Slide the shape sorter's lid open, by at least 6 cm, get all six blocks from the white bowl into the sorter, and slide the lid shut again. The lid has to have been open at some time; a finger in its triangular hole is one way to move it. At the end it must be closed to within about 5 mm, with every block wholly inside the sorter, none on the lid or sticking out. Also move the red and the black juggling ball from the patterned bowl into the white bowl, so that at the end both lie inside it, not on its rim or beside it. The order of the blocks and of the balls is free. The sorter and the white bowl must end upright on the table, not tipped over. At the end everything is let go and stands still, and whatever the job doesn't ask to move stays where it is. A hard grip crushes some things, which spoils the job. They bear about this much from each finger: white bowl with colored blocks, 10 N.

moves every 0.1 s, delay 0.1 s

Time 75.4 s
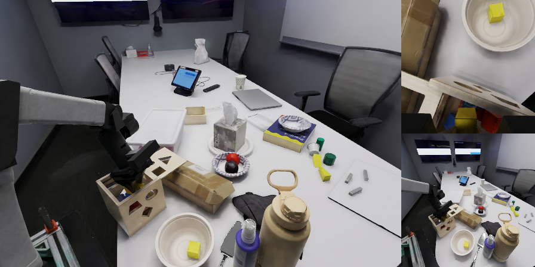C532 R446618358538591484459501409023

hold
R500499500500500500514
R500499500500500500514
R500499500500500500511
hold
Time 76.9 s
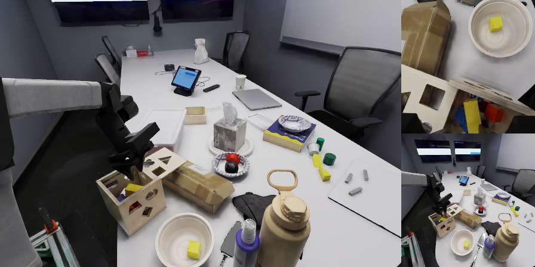C532 R451602357538591485458503409036

R545490441495485503500
R543509444494481504500
R542518452496478504500
R539527463500479503500
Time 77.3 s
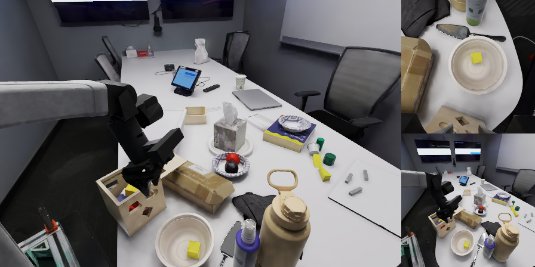C532 R466601338536591481462495408036

R537532471503481501500
R531533483504484500500
R527531491505486498500
R521522501506488497500
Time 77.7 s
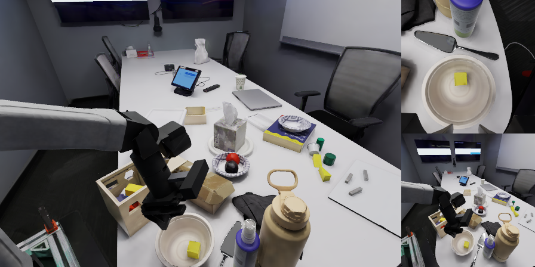C532 R476612324533593481471491405036

R514518504505490498500
R508511506504492499500
R504507506503494500500
R501505505502495500500
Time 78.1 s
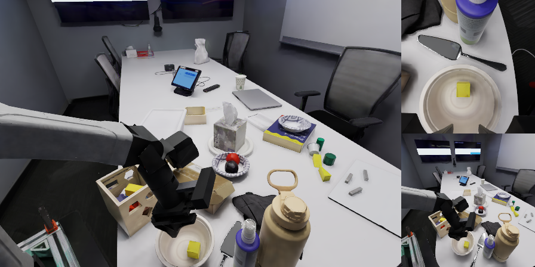C532 R481617323537592487478495403036

R499505504502496501500
R498504503501497501500
R497505503501497502500
R497504502501498502500
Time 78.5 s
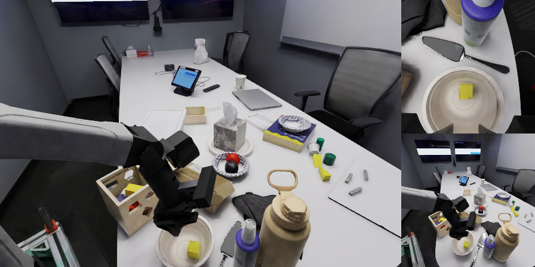C532 R481617324537592488479496402036

R498503502
R499501501
hold
hold
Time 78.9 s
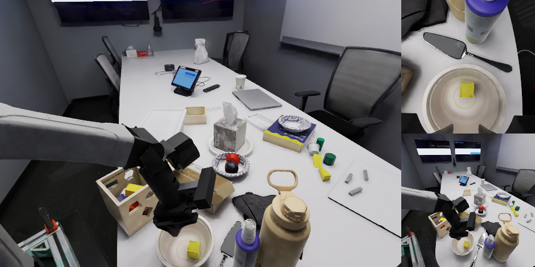C532 R480618325536593489481496402036

hold
R506507498500500500507
R512513497500501499507
R521524495500501499505
R527531494
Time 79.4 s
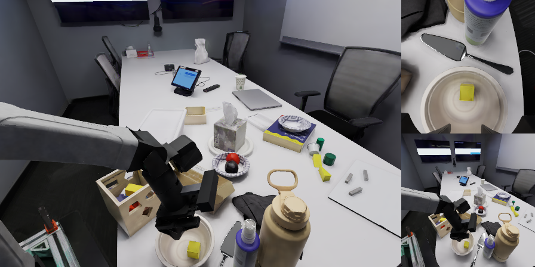C532 R483622323535593488480495402043

R524533497
R519531500501500497500
R512525504502499497500
R510521505502499496500
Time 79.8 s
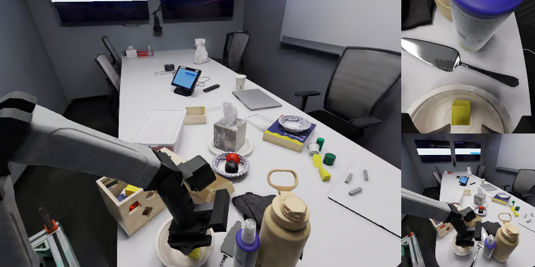C532 R487632321534593487479494403043

R508516505502499497500
R507513504502500497500
R506507504502500497500
R505503503
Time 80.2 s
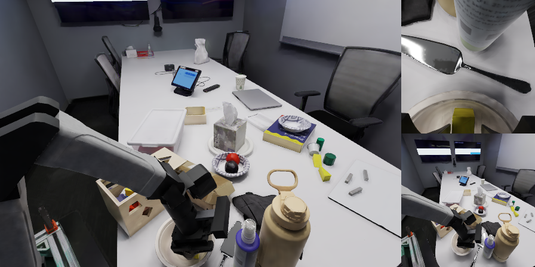C532 R488638322535593488479495402043

R504500502
R503499502
R502499501
hold
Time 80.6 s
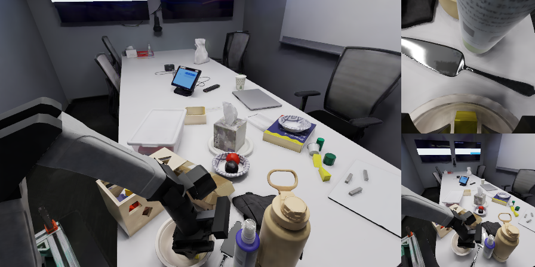C532 R489639322537592489479497402043

hold
R500500500500500500477
R500500500500500500477
R500500500500500500488
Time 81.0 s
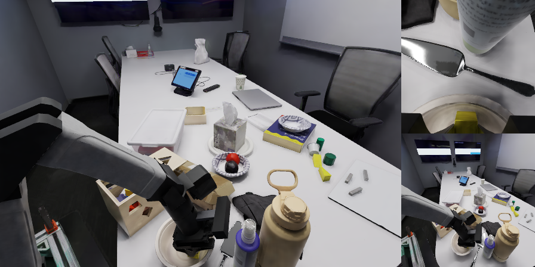C532 R489639322537592489479497402027

R500500500500500500494
R500500500500500500494
R500500500500500500494
R500488500499500500504
R500476500
R500451500
R502428502
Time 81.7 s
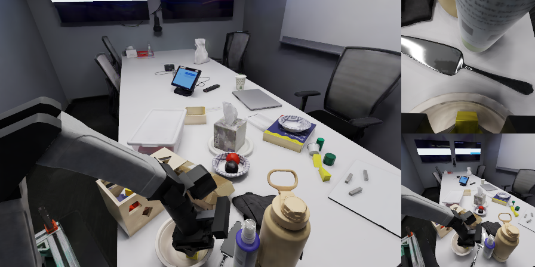C532 R488637322535593488479495402027

R492414511502488497500
R477414517501477498500
R453427522499465501500
R440438526497458503500
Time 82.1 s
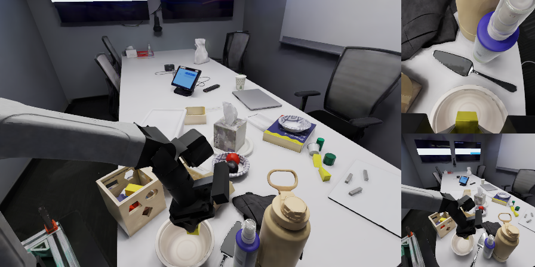C532 R489613326542591495491499400027

R431454530497457504500
R429464533497459503500
R427478535498463502500
R427486537499467501500
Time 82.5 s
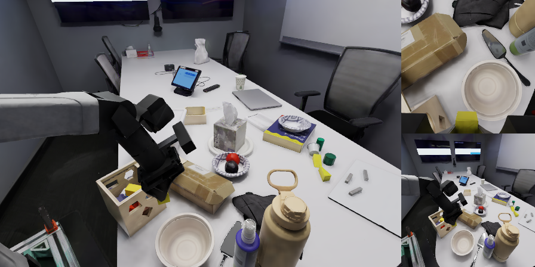C532 R465600340537592513541497409027

R434490534501473500500
R440492531501477500500
R455493523502484499500
R466493518502489499500
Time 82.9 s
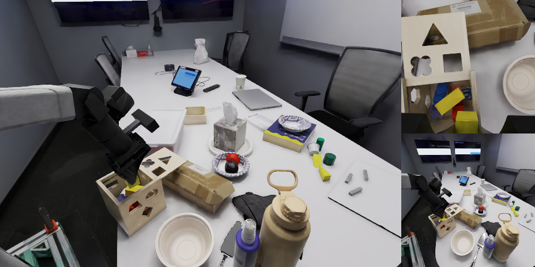C532 R446599351530593523565497424027

R482493512502495499500
R491493508
R498493505
R500493505
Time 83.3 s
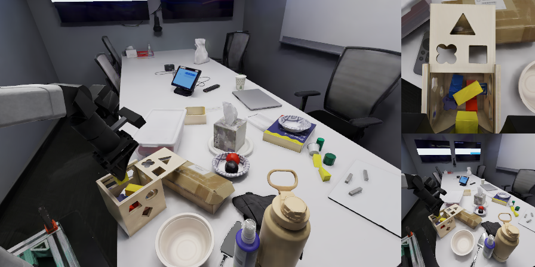C532 R439600353528593525572497431027

R501492504
R501492504
R501492504
R501492504
R501494503
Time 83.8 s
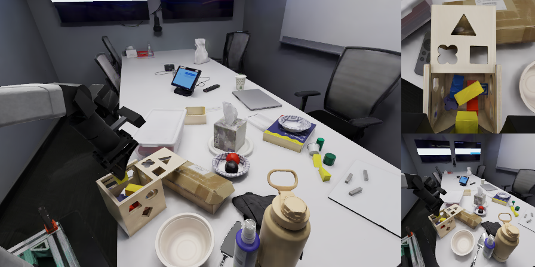C532 R439598354528592527571498430027

R500497501
hold
hold
hold
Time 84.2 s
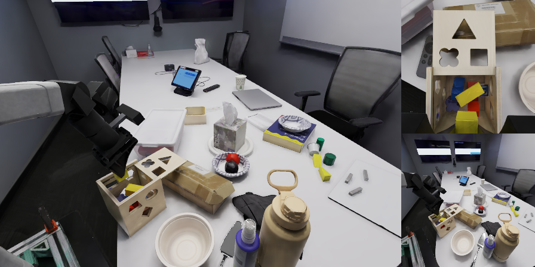C532 R439598355529592526571498429027

hold
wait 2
R501507496494500500500
R502515493489501500500
R504529485478503500500
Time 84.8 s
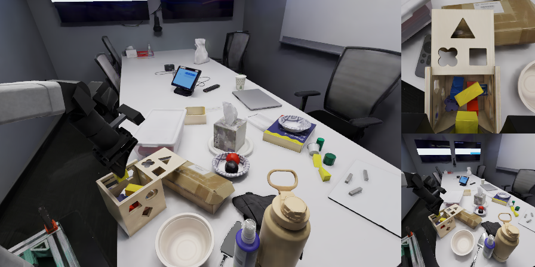C532 R439598354530592524570496429027

R504539478470505499500
R504541478473505499500
R503537481480504499500
R502526487490503498500
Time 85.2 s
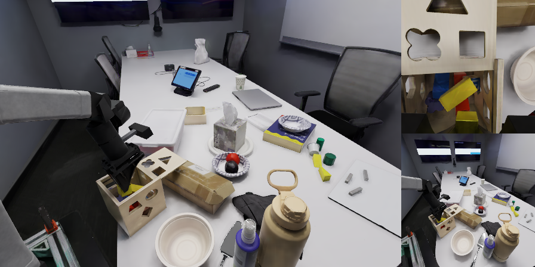C532 R440612349530595495568475431027

R501520491495502498500
R501515493
R500511497
R501508498
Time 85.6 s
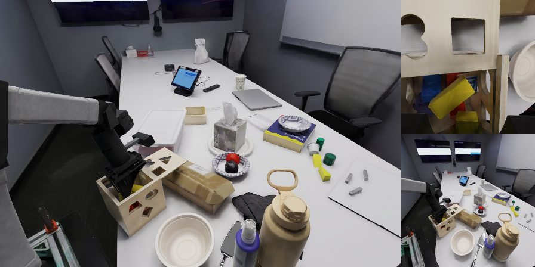C532 R440615348531595491566472431027

R500507497
R500507497
R499507496
R499505496
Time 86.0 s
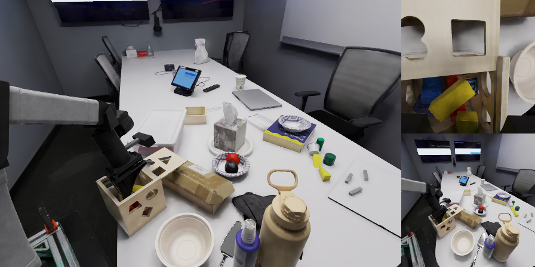C532 R441616348531595491566471431027

R500503498
hold
hold
hold
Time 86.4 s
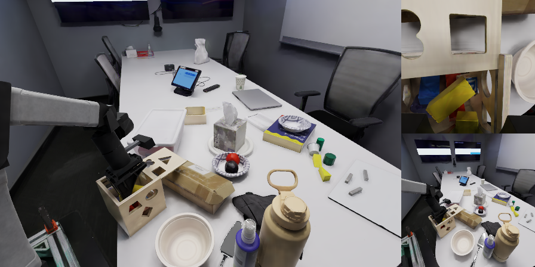C532 R440617347531595491566471431027

hold
hold
R500500499500500501514
R500500499500500501513
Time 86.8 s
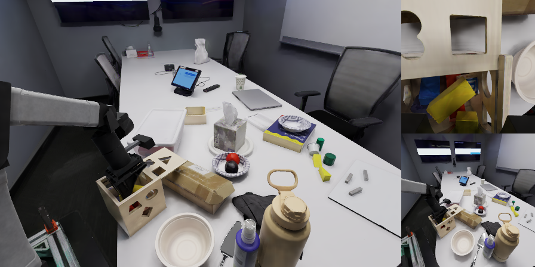C532 R440617347531595491566471431029

R500500499500500501510
hold
hold
hold
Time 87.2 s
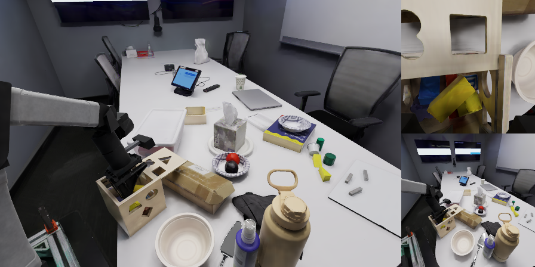C532 R440617347531595491566471431037

hold
R499489500
R499478500
R504458508502499500500
R510441518505499500500
R525450537512497500500
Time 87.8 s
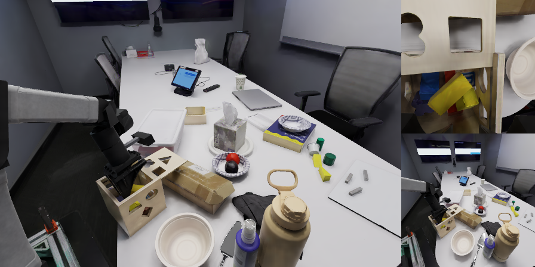C532 R441608350531595492566472431037

R537469548515496501500
R544490554515494502500
R546499562516492502500
R545495569517492501500
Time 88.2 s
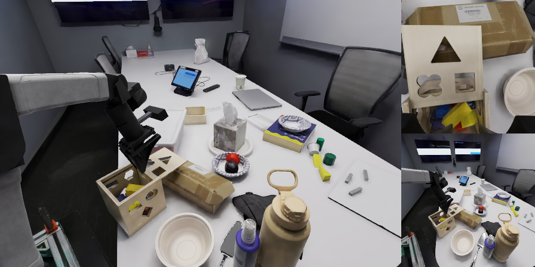C532 R455602365530595506567483428037

R545487573518492500500
R539483565516493499500
R532485553513494499500
R520489534508495500500
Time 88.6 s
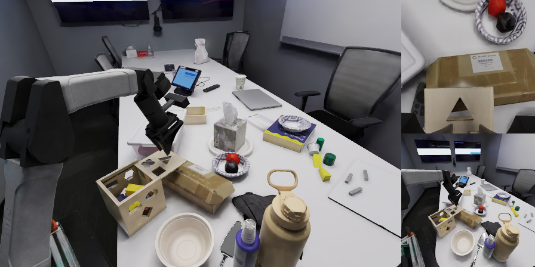C532 R469600386531592523570494429037

R512493522505496501500
R504496509502497502500
R501498502
R500498499
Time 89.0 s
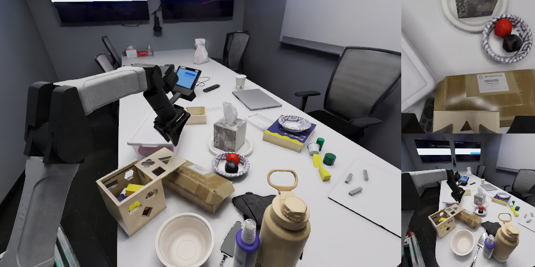C532 R472599392530591528572497431037

R500498500
R501497500
R501497500
R501498500
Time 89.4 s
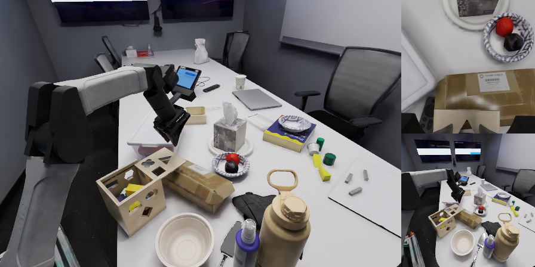C532 R472598392530591528572498431037

hold
hold
hold
hold
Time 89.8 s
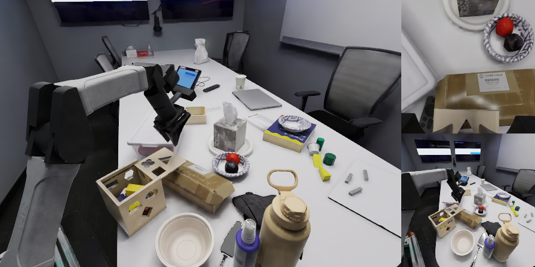C532 R472598392529591528573498431037

hold
hold
R506506506500500499530
R511513511500500499530
R516527516500500499518
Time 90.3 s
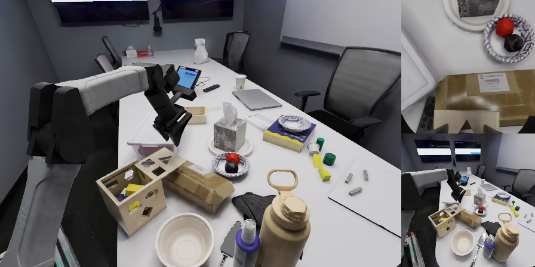C532 R472599393529591528573498432060

R519538518
R509539509
R500534501
R485519488503500498500
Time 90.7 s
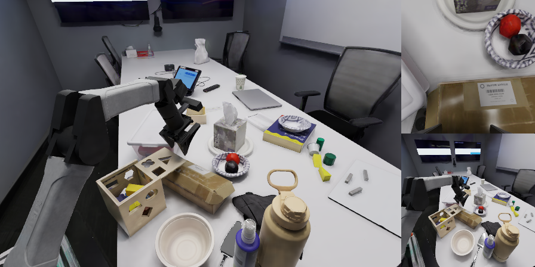C532 R476615394527593524573496431068

R477498481505500497500
R472485474505500497500
R468488470503500497500
R466497468
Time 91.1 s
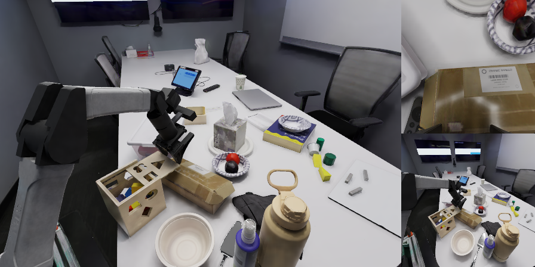C532 R468614386528592528574498432068

R466498467
R470495471502502498500
R473495474502502498500
R480494482502502498500
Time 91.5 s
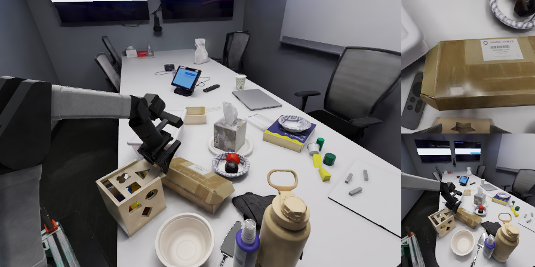C532 R459615376528592527574497433068

R484494486503502498500
R489494492503502499500
R493494495503502499500
R502489503
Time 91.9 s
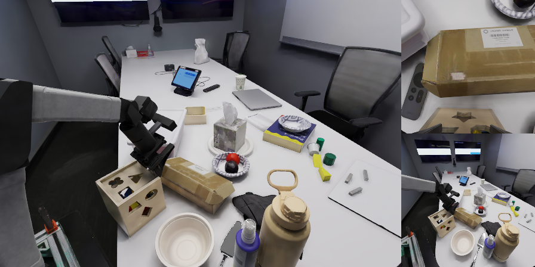C532 R456615374528592527573498432068

R511483510
R535478517502499495500
R556479522503496491500
R572487517502493488500
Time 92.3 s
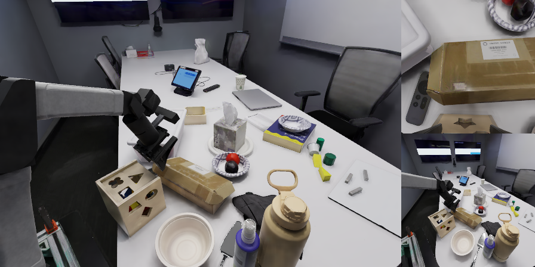C532 R464608380531590531574498432068

R578493514500490487500
R579499517500489487500
R579501522502488486500
R576506524502488487500
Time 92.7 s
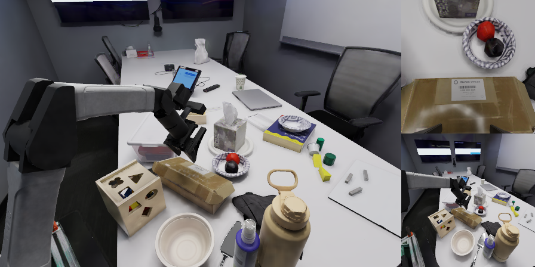C532 R491609384540586533576489437068

R574510524502489488500
R563511522502490490500
R551510518502492492500
R532506512502493494500
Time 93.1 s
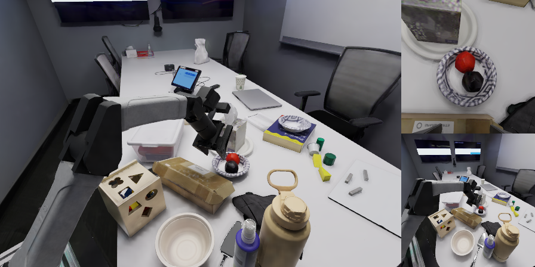C532 R512613390545582537579483442068

R520501510502495496500
R508498507501496497500
R504496507502497498500
R500498504
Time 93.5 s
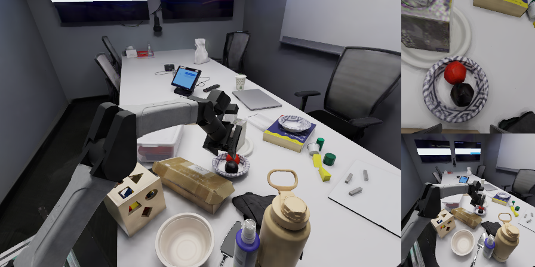C532 R519614391546579539581480445068

R500499503
R499499503
R499499504
R500499503
